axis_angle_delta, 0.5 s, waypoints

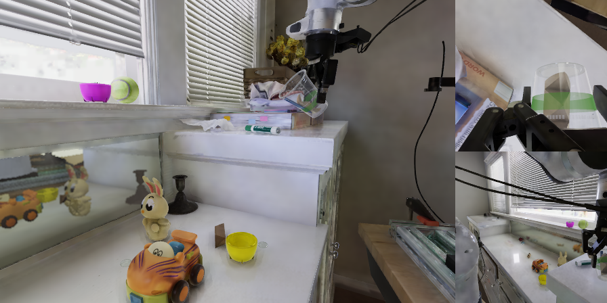R 334 256 295, 1 6 -100, -92 -39 -3, 68. Camera -380 333 267, 96 22 -16, 22 -98 0

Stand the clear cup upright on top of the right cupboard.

position: -2.2 2.1 -0.3; rotation: 0.94 0.26 -0.21 24.9
